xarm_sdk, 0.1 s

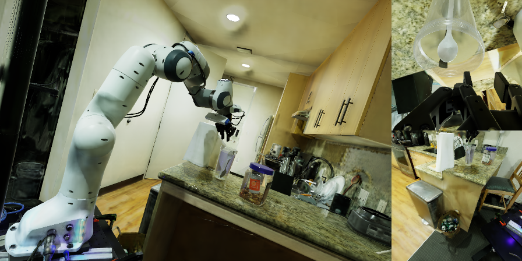R 756 105 232, 52 5 -85, -8 100 1, 34. Camera -222 -663 330, 69 72 -8, 71 -64 29
arm.set_servo_cartesian([755.6, 104.9, 232.1, 179.1, 31.5, -175.8])
arm.set_gripper_position(328)

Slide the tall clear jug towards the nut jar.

arm.set_servo_cartesian([741.9, 109.3, 228.6, 180.0, 29.8, -175.8])
